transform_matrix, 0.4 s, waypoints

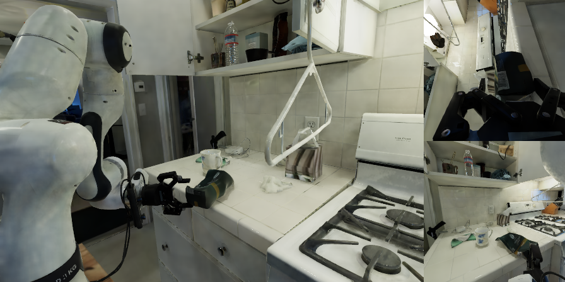R 404 49 39, 60 -80 3, 8 2 -100, 89. Camera -32 -461 356, 71 67 -21, 67 -74 -6
matrix: -0.792 0.078 0.605 0.404 -0.605 0.025 -0.796 0.049 -0.077 -0.997 0.028 0.039; gripper: 0.089

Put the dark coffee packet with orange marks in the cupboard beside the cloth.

matrix: -0.777 0.055 0.627 0.408 -0.625 0.054 -0.779 0.044 -0.077 -0.997 -0.008 0.035; gripper: 0.049
